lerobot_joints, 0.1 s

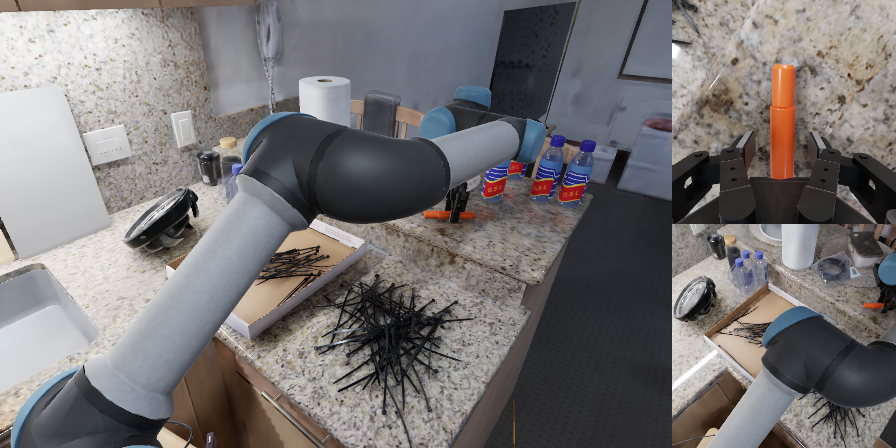R joints -186 -34 39 -95 -90 -131, 852 50 138, 0 1 -100, 82 57 0, 48. Camera -13 -236 619, 68 52 -51, 60 -80 0
{"j1.pos": -185.8, "j2.pos": -34.4, "j3.pos": 39.3, "j4.pos": -95.1, "j5.pos": -89.7, "j6.pos": -130.8, "grip.pos": 57}

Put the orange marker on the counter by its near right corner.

{"j1.pos": -185.7, "j2.pos": -34.3, "j3.pos": 38.9, "j4.pos": -94.7, "j5.pos": -89.7, "j6.pos": -130.7, "grip.pos": 9}
